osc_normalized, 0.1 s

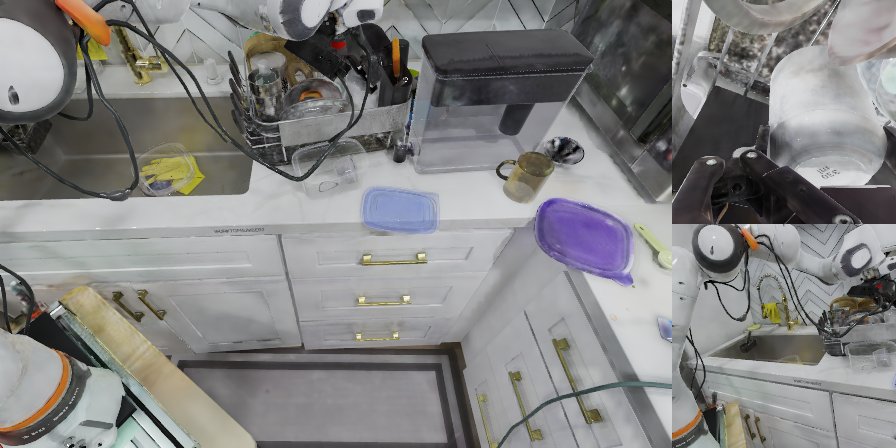R 801 -54 127, 38 -11 -92, 27 96 -1, 79. Camera 163 -448 569, 49 36 -79, 59 -81 0

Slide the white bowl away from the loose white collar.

[-0.034, -0.037, 0.001, 0.000, 0.000, 0.000, 0.12]
